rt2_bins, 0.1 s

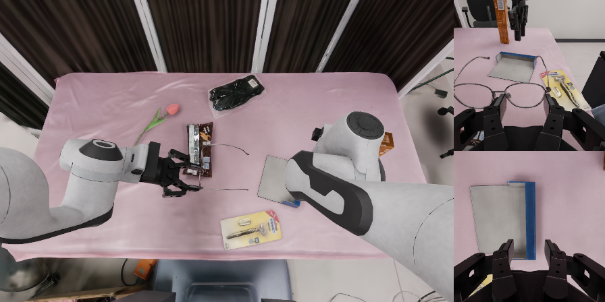R 449 -252 124, 0 2 -100, -25 -97 -2, 42. L 416 82 155, 2 -89 -46, -100 -3 1, 50. Camera 197 -8 866, 40 1 -92, 6 -100 2

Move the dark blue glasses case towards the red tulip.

0 128 128 128 128 128 128 128 128 128 128 128 128 128 226
